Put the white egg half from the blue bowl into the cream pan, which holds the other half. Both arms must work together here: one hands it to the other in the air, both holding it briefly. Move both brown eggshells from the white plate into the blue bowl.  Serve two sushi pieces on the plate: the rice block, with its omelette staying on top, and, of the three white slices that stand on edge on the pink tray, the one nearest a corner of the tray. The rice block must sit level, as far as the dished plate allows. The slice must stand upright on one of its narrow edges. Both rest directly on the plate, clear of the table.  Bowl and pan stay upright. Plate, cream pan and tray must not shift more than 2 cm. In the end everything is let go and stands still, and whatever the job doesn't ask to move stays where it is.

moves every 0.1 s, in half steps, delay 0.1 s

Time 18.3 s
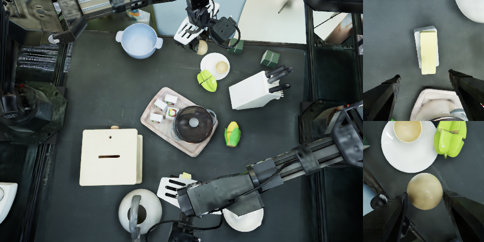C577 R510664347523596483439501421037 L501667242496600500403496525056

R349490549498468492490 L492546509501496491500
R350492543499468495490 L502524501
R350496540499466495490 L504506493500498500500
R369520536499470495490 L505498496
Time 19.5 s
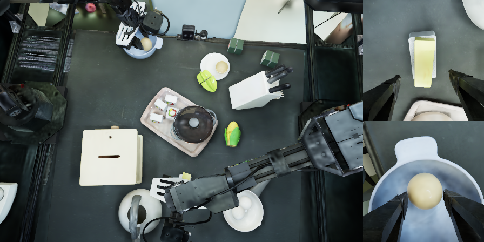C577 R468681358532594491467502406037 L499675242502600501402502521056

R495524501496498502490 L500492500
R494516499496498502514 L498492499
R494516499496498502511 L498492499
R497486505500498500507 L498492499
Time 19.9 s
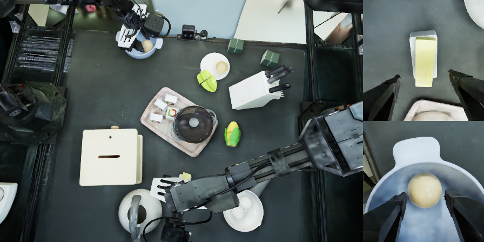C577 R469684358533594490467502406044 L500675243502600501402502521056

R502456513502498497500 L498496499
R496416514
R492386516
R533400496502490501512
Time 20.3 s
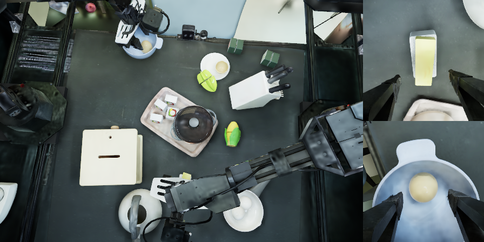C577 R468676358533594490466502406048 L499675242502600501402502521056

R577422476500484504512
R623456455500484507507
R644482447500484507500
R650500448500482507500
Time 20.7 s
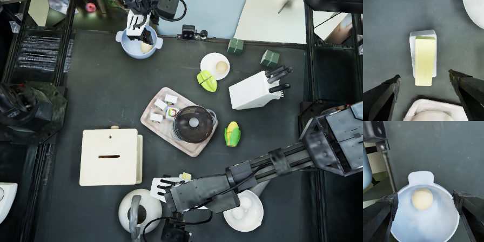C577 R482663354531595494478501402059 L499675242502600501402502521056

R650502453501480505500
R649500454501478505500
R647500453501478505500
R644500454504480505500
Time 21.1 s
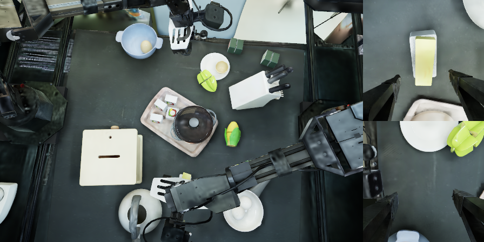C577 R508663345528596498492500400059 L499675242502600501402502521056

R642500455504480505500
R613516463502484504500
R586532473502488501500
R544544494502492501500
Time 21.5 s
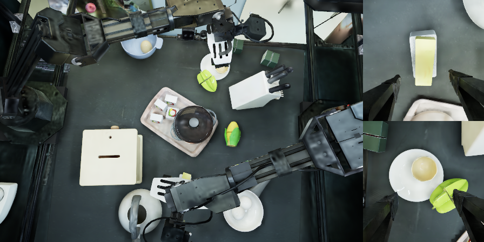C577 R530665337525597501504500400059 L499675242502600501402502521056

R512550512501494503500
R502530515
R501514514
R499506513
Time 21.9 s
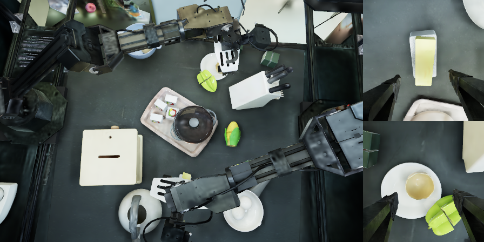C577 R534672336523597501506500400059 L499675242502600501402502521056

R499502513
R499502513
R498502511
R499502506
